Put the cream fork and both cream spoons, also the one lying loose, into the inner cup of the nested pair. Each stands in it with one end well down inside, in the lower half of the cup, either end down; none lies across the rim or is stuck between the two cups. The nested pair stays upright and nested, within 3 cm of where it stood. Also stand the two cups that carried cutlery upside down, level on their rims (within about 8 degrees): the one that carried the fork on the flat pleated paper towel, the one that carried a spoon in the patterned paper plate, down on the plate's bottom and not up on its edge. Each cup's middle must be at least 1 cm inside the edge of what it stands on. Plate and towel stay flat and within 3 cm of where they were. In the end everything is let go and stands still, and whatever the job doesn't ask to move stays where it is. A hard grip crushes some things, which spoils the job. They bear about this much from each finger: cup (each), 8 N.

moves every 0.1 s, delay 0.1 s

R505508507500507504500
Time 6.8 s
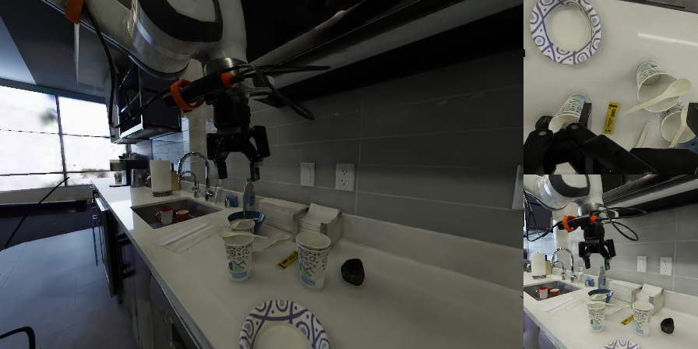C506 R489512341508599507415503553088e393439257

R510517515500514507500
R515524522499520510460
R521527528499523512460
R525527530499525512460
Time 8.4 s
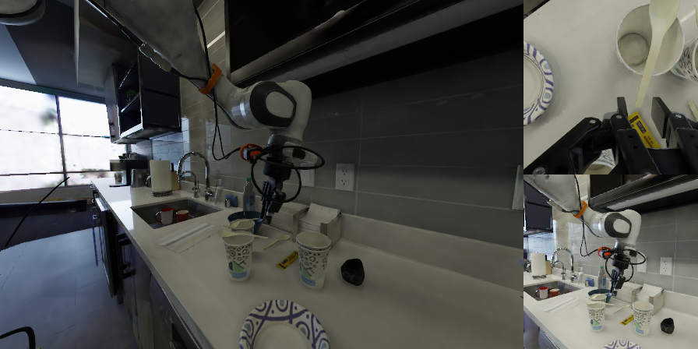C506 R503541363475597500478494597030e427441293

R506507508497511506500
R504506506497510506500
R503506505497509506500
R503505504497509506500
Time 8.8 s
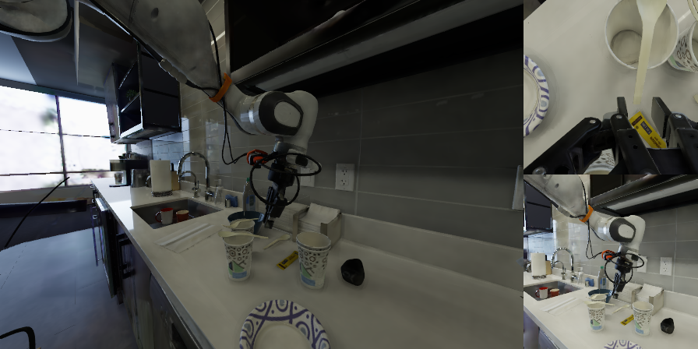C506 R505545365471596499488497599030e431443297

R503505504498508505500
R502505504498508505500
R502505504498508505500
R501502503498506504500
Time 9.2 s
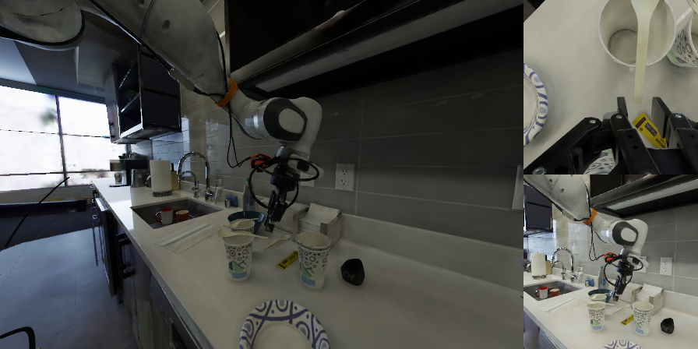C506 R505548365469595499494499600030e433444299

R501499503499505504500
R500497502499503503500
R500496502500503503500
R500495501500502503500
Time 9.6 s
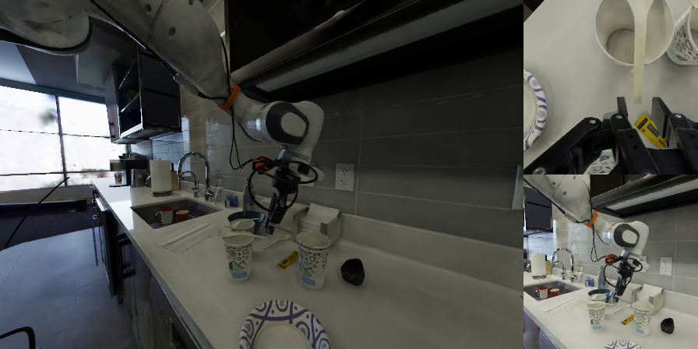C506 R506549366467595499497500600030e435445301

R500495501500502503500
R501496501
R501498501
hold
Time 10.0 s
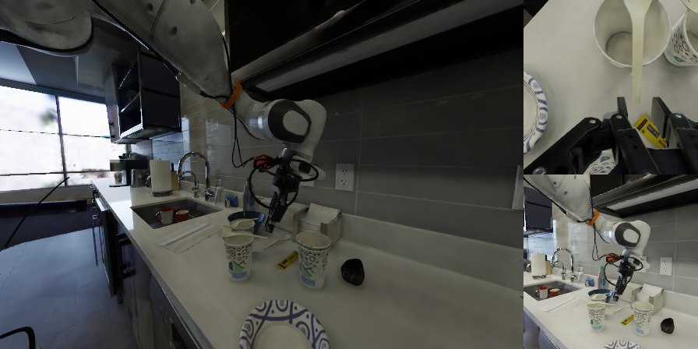C506 R506548366466594499498500600030e435446301

hold
hold
hold
hold
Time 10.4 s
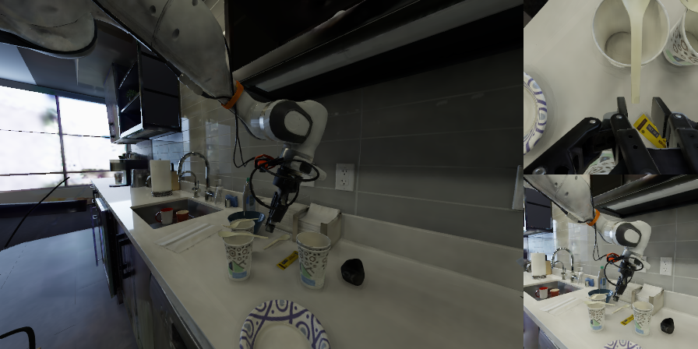C506 R506548366465594499499501600030e436446301

hold
R492509501
R485519502
R484524502
R485525503
R490522503
R493518503501500497500
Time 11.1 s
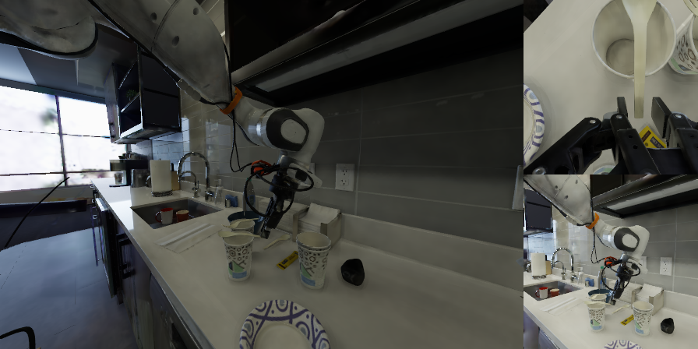C506 R502552366463593498498501600030e436446302

R496512503501500497500
R497508503501500497500
R498506503502500497500
R499505503502500496500
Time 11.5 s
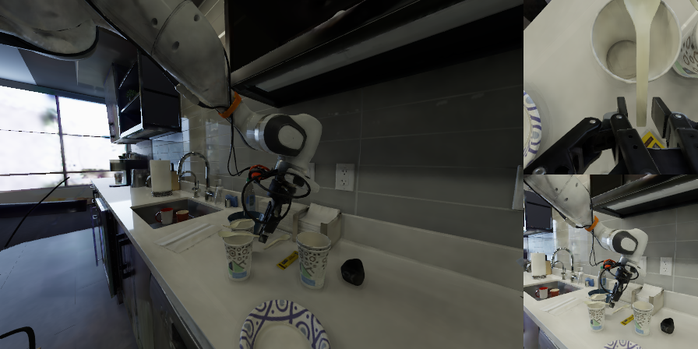C506 R501555366463593497498502600030e436446302

R499505503502500496475
R498505503501500497475
R497503502501500498478
R497500500501500498488
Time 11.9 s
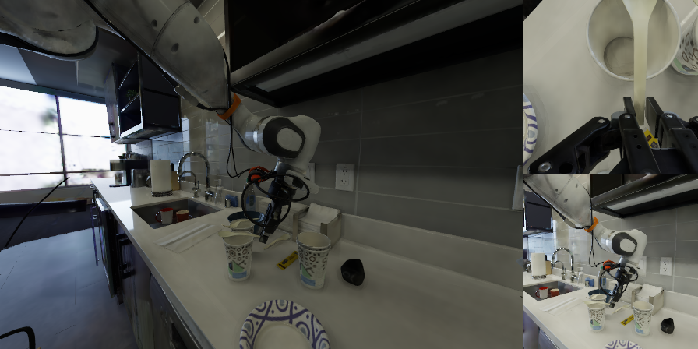C506 R501557367464593498498501600014e436446302

R498498499
R498498498
R499499499
hold
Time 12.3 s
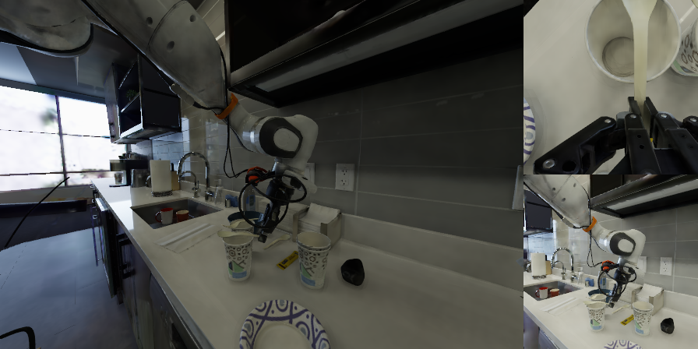C506 R501557367465594499498500600010e435446301

hold
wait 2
R501485500499500499490
R501470500
R502457500498500492491
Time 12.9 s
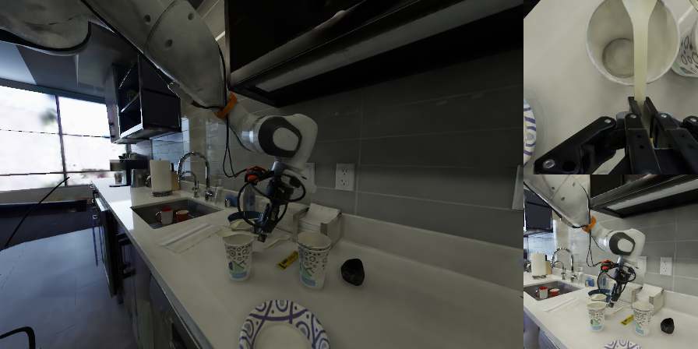C506 R500556367466594500499500600010e433445300

R502449497496501486491
R501448494494501480491
R501452493493502476491
R503460492494502474491
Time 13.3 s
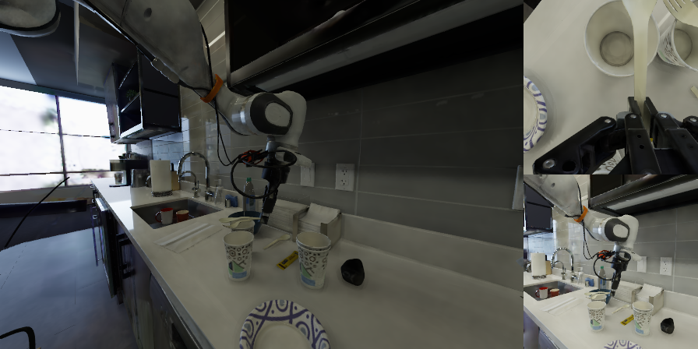C506 R502544368476597499501501600010e428442296

R506466491494503473491
R511471489495503473491
R515474488495503473491
R520477487495502472491
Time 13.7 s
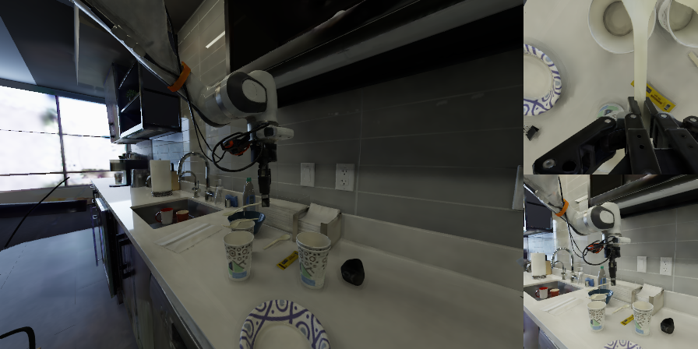C506 R504532368503600495505505600010e419438288

R523479487495502472491
R527482487495502472491
R530484487496503473491
R533487487496502474491
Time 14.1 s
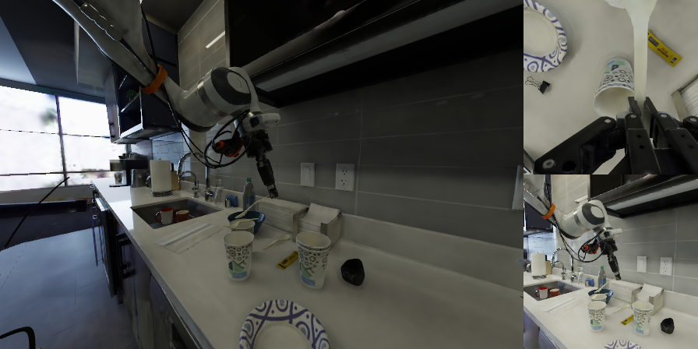C506 R511524366535593490510507599010e413436282

R533491486497502477491
R531493487497502480491
R527495488497501484491
R524495489497501487491
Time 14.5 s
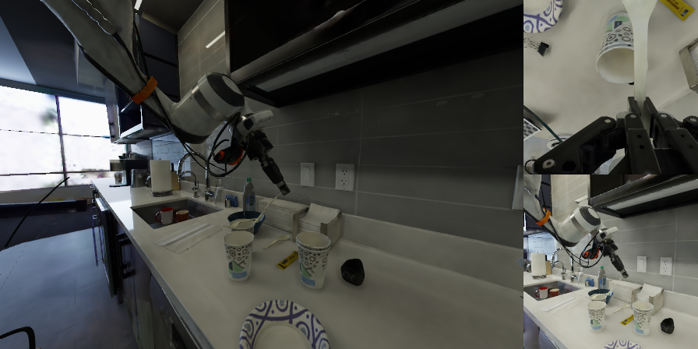C506 R519521364555583488514505599010e411436281

R521496491498501489491
R519496492498501490491
R518497492498500491491
R518497493497500492491
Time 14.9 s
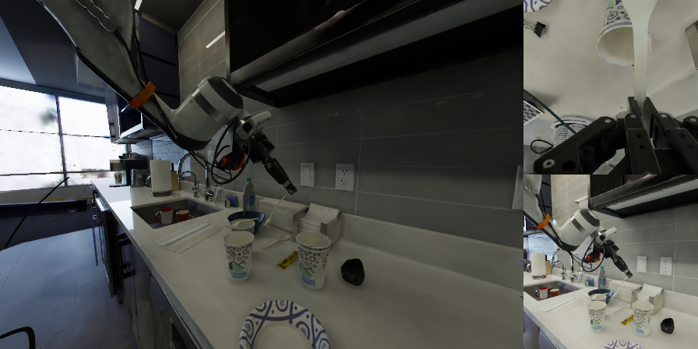C506 R523520362563577487516504599010e411436281

R518498493497500492491
R516498494497500494491
R514499495498500495491
R512500496498500497491
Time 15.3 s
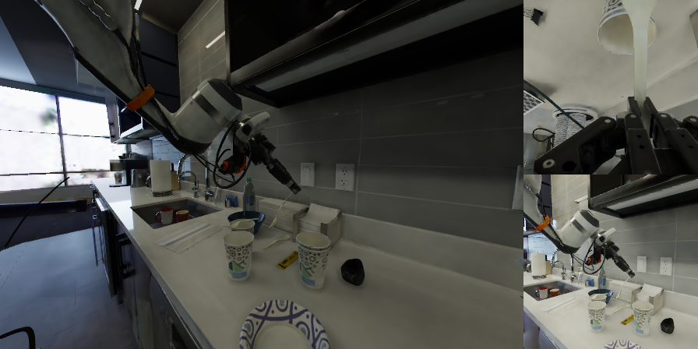C506 R525520361568572486516503599010e411436281

R511500496498500498491
R510500496
R510500497
R509500497
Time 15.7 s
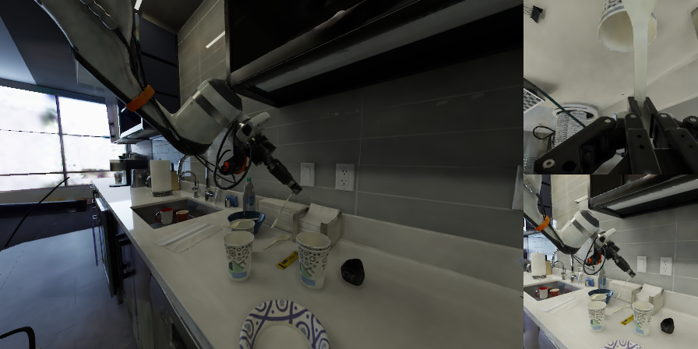C506 R526519361568572486516503599010e411436281

R507500499
R505500501
R503499503
R502498503
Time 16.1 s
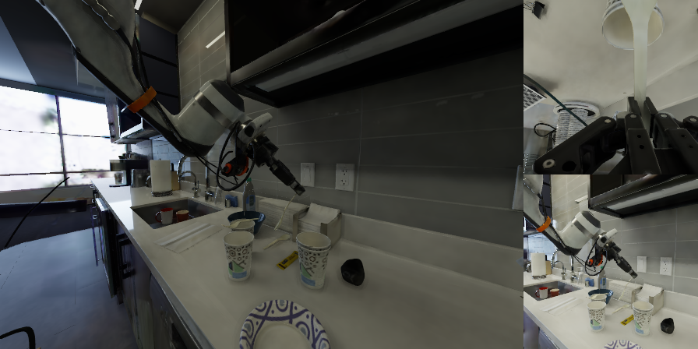C506 R528520360569571485516505599010e412436282

R502498502
hold
hold
hold
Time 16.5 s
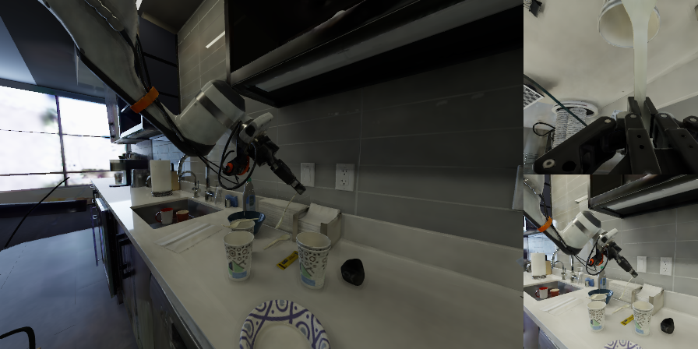C506 R528520361569571486516504599010e412436282

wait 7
R511498496499501493491
R523496493499501485491
R532496491499502479491
R535499492500502477491
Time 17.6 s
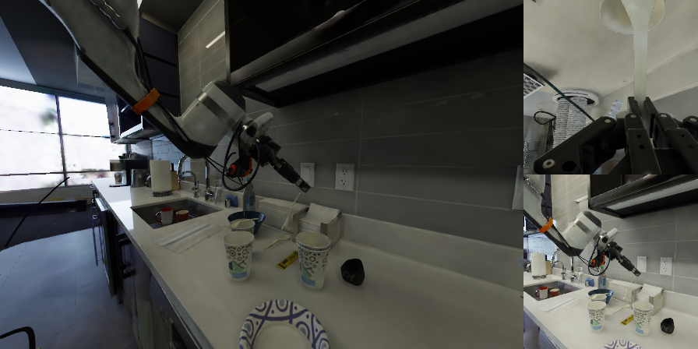C506 R533518359575564484517505598010e413436283

R527514495501501482491
R519527498502501488491
R511538500502501494491
R506543501502500497491
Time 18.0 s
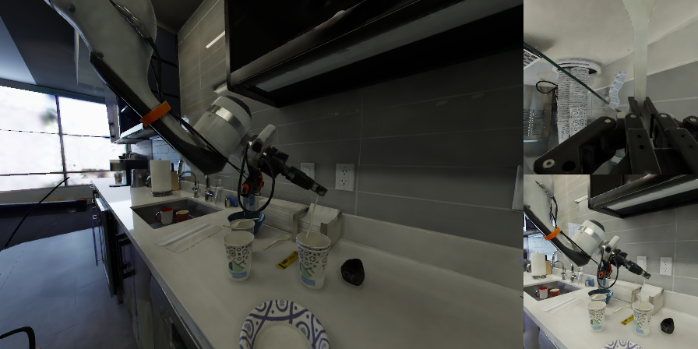C506 R542521357585549483519503598010e418437287

R504543502
R503540502
R502534502
R501528502
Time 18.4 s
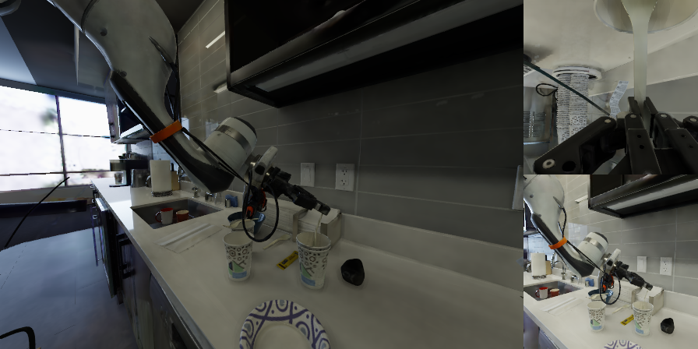C506 R544533357586547482519503598010e423439292

R501522502
R501518502
R501515502
R500512503
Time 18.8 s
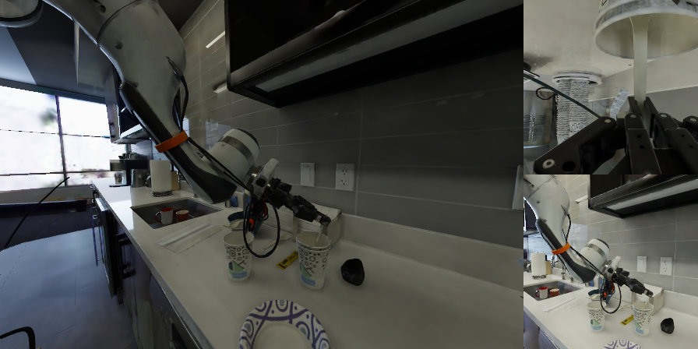C506 R544539356586547482519503598010e426441295

R500511503
R500510503
R500511503
R500511503
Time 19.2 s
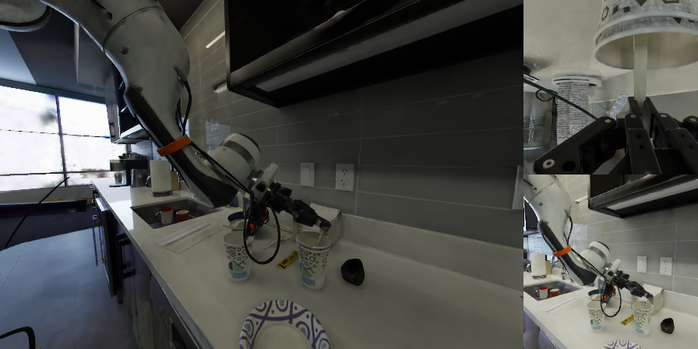C506 R544542356586547482519503598010e427441296

R500508503502499500521
R500506503502499500521
R500503503502499500520
R500502503503500500511
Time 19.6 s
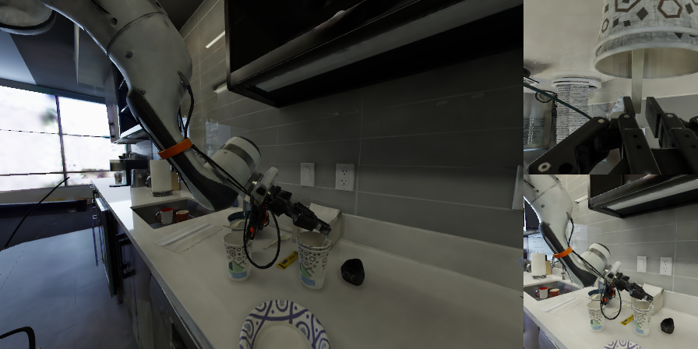C506 R544544356586547482519503598023e428442297

R500501503
R500501503
R500502503
R500502503
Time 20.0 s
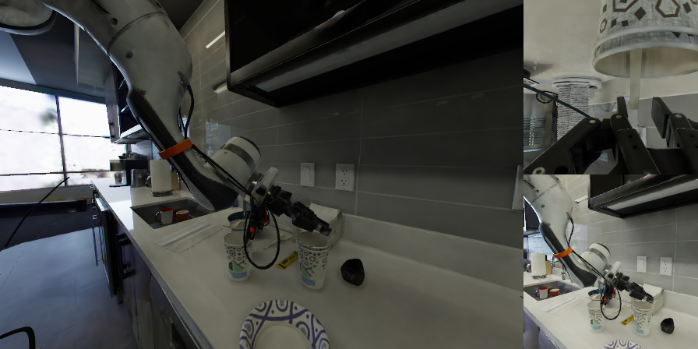C506 R544544357586547482520501598030e428442297

R500502502
hold
hold
hold
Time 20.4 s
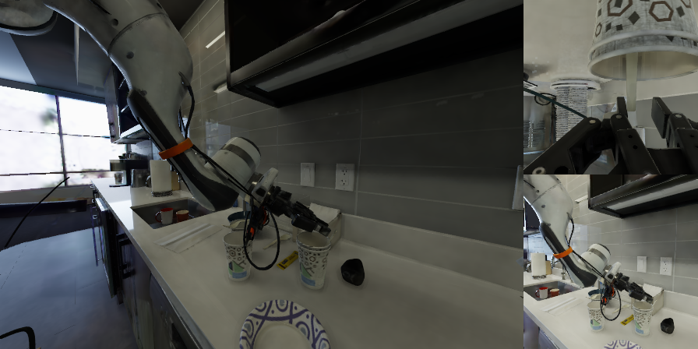C506 R544545357586548483519500598030e428442297

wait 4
R491489502
R481478504
R472471508498499503500
R463467510496499506500
R460476512492497513500
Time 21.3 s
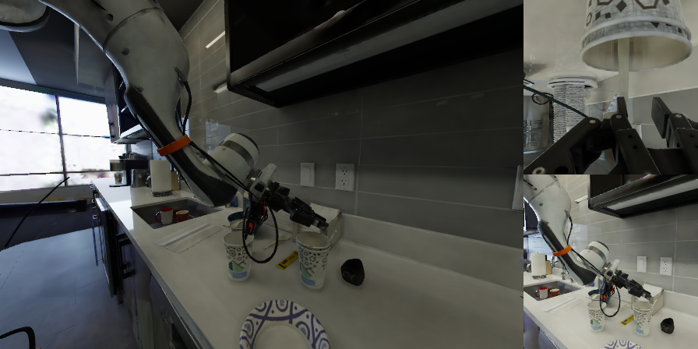C506 R542541360586548485518499598030e426441295

R461487513488496518500
R464496514486495522500
R468501517486493523500
R471502520486492524500
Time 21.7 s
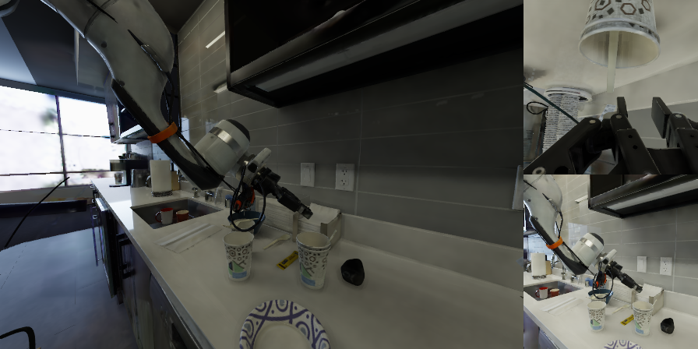C506 R533537365578560483513510599030e422439293

R472503522486491524500
R472504523486491525500
R472505523486491525500
R472507524486491526500
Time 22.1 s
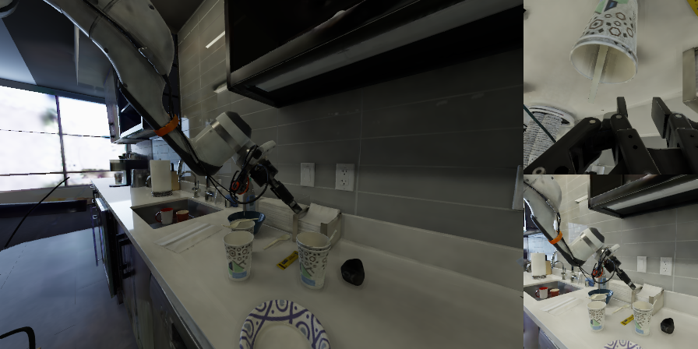C506 R527536372565574483500522597030e422440294

R471508525487490526500
R470508526488489527500
R469508526488488527500
R469508526489488528500
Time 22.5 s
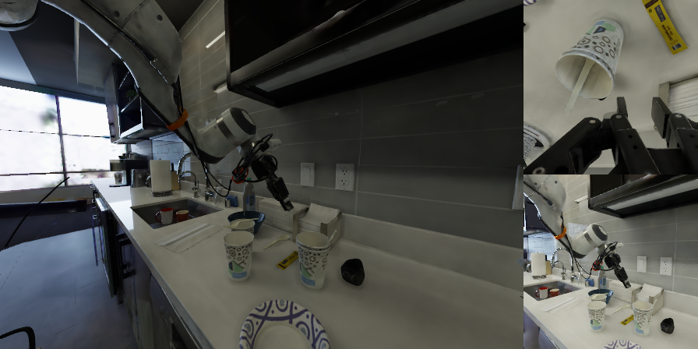C506 R521537379549585481484530594030e425441298

R468509527490487528500
R468510528491487529500
R467510528492486529500
R467511528494486529500
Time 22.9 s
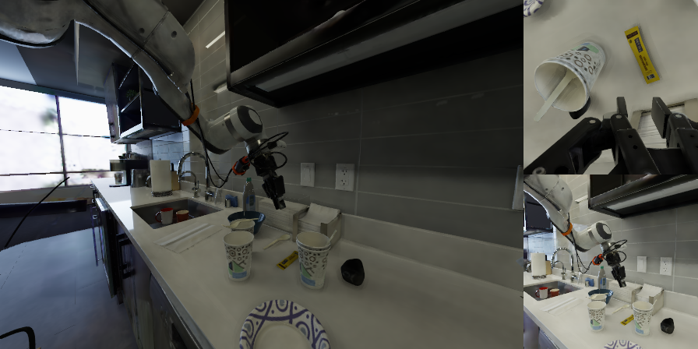C506 R516539385534592479469532589030e428444303

R467511529495486530500
R466511528496486530500
R467510529496485530500
R468510528498486529500
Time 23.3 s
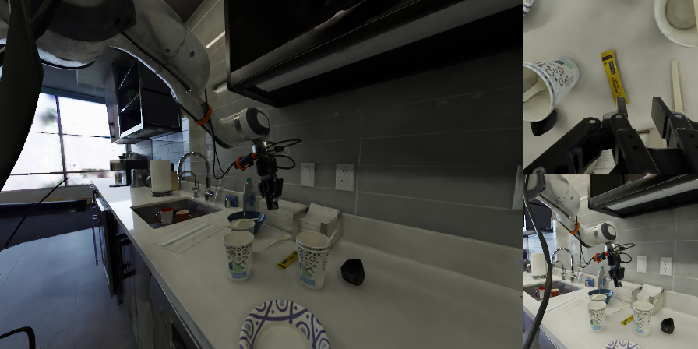C506 R510542393512596477449526582030e435450311

R469509526499487527500
R471507523499489524500
R475503517500492519500
R476501515500493517500
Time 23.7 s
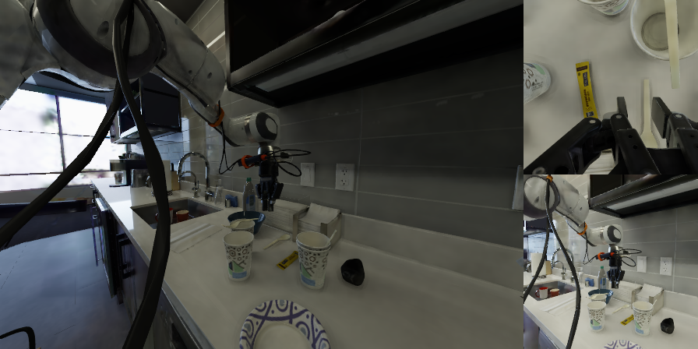C506 R506545398497597475437518576030e441456317

R476500512500493516500
R475499511500493516500
R475499511501493515500
R474500512501493515500
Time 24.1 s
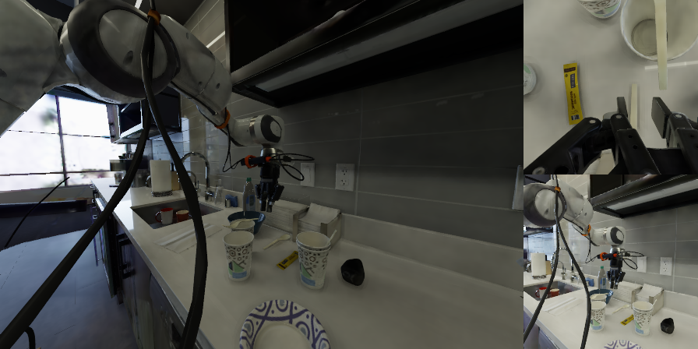C506 R504547401489596475432511573030e445462320

R474499511501493515500
R476498509500495514500
R478497507500496511500
R480496505500497510500
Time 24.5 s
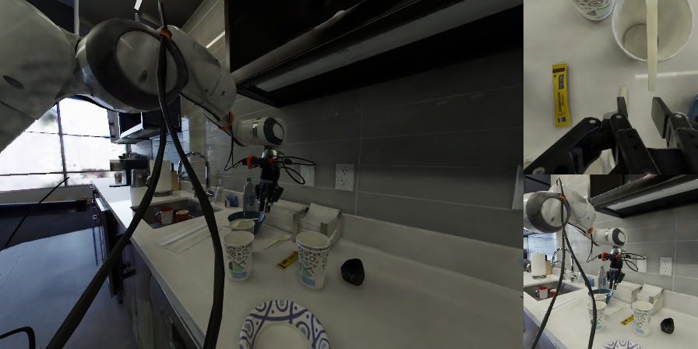C506 R502548403483595475429506570030e447465322

R479495504500497509500
R479494503500497508500
R479494503501497508500
R482495502500498506500
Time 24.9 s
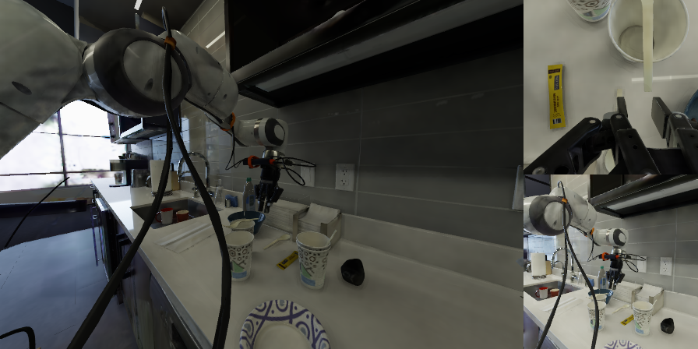C506 R501548404480595475428504569030e448466323

R489497500500498504500
R494499499
R498500499
hold
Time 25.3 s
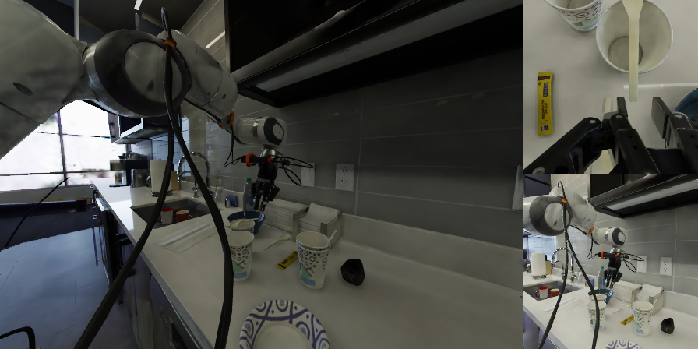C506 R497547404477594474427500568030e448466323

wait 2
R495511495
R489522490
R488527489
R490526490
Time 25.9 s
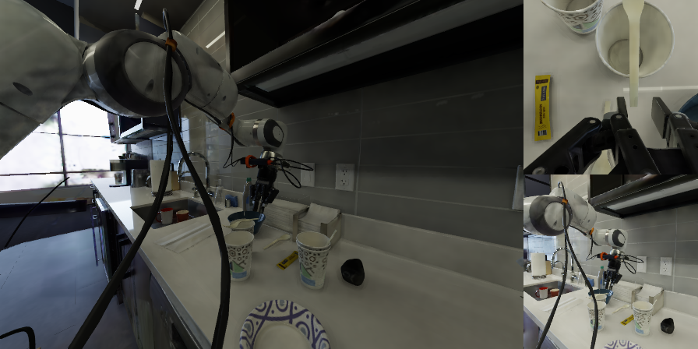C506 R496550403476593473426500568030e448466323

R492518491
R494511492
R496504494502500498500
R497500495502500497500
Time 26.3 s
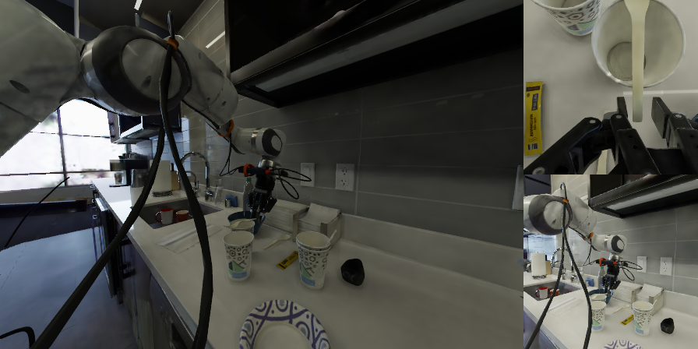C506 R494556402475593472426500568030e448466323

R498498497502500497500
R499498497502500497500
R499499498502500498475
R500499498502500498475
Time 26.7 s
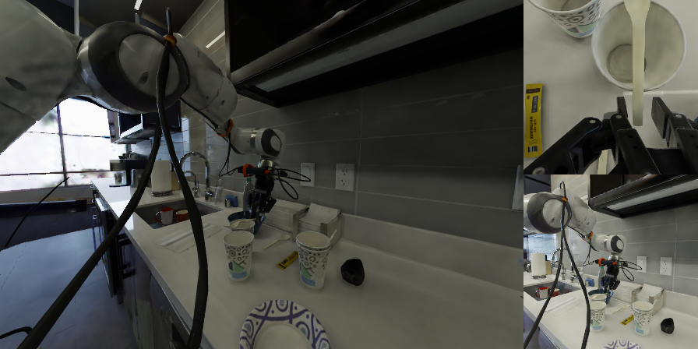C506 R494556401475593472426500567029e447465322

R499500497502500498478
R498501496501500499488
R498501497
R498502498
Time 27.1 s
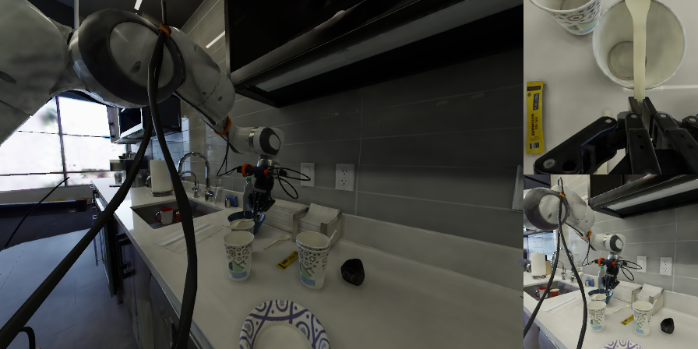C506 R494556401477594474426500568009e446463321

R500502499
hold
hold
hold
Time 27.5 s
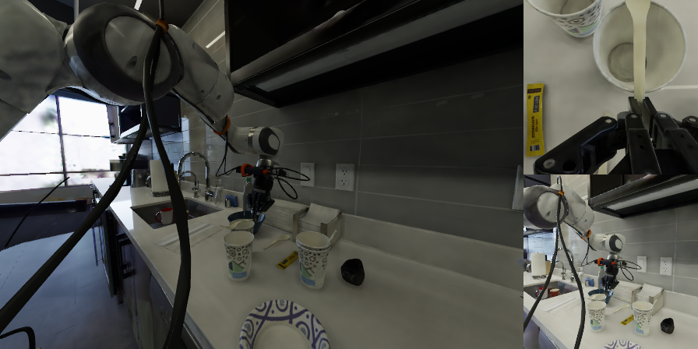C506 R493556400477594474426500568009e446462320

hold
R501488500499501499492
R501474498499501498492
R503464489499504493492
R504457479498506488492
R505458467497510483492
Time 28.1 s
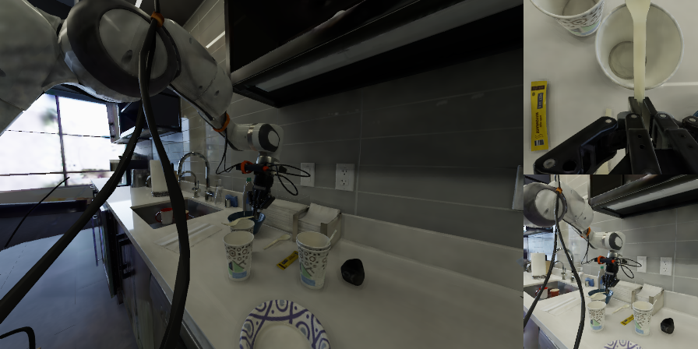C506 R494552400479595476427501568009e444460318

R505462459496512478492
R508468456496513474492
R509472454497513473492
R510474454498514472492
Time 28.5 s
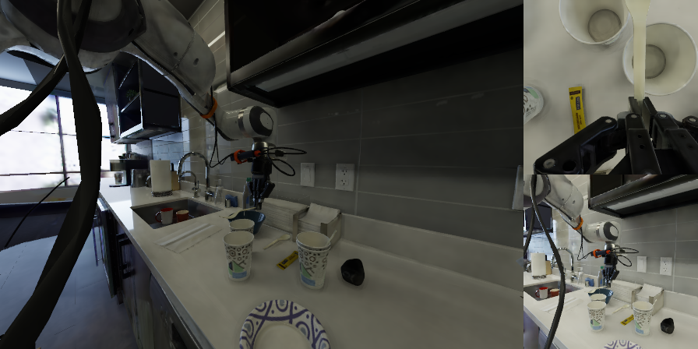C506 R497541391492597476436513576009e436450310

R512475455499514472492
R515475457500513472492
R517475459501513472492
R520475461503513472492
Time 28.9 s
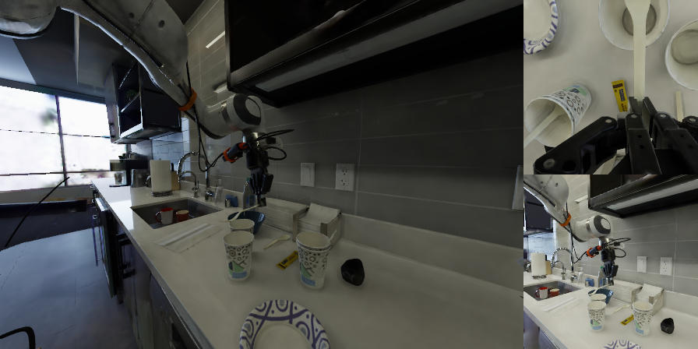C506 R502535379513596476451527583009e425442299

R521475462504513473492
R522476466504512474492
R521478471504510477492
R519480477504508480492
